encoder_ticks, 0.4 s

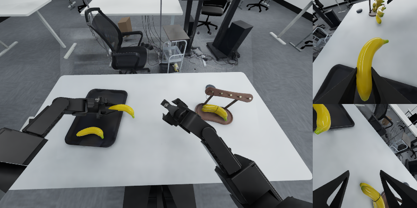R joints 2 14 29 -115 8 21 53, 459 -44 167, 68 36 -64, 69 -60 40, 74. L joints 13 -45 -21 81 1 -62 9, 488 255 123, 28 -76 -59, -96 -19 -20, 30. Torso joints 20. Base. Camera 217 23 626, 51 0 -86, -1 -100 0
2072,2206,2375,743,2139,2281,2649,74,2197,1532,1808,2967,2060,1341,2150,30,20,0,0,2048

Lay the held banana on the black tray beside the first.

2072,2206,2375,743,2139,2281,2649,75,2195,1488,1809,2917,2027,1334,2236,0,20,0,0,2048
